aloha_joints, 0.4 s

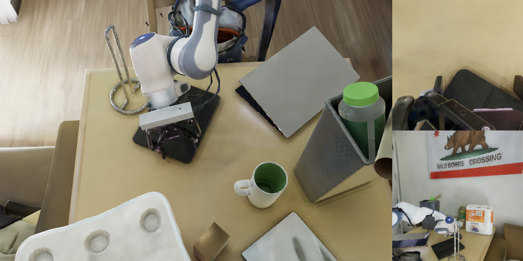R joints 6 75 -14 -52 64 148 119, 883 8 30, 53 32 -79, 31 -93 -17, 88. Camera 1281 112 974, -45 -6 -89, -14 99 0
[0.097, 1.315, -0.249, -0.902, 1.122, 2.585, 2.069, 1.00]

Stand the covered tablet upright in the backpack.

[0.086, 1.377, -0.243, -0.829, 1.121, 2.588, 2.076, 1.00]
